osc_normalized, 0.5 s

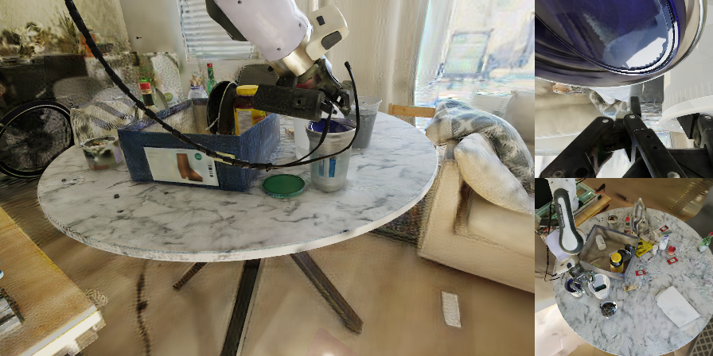R 662 -388 127, 73 -12 -67, 16 99 0, 40. Camera 92 -646 280, 69 56 -46, 61 -79 -5

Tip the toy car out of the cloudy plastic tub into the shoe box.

[-0.001, 0.002, 0.003, 0.000, 0.000, 0.000, 0.09]
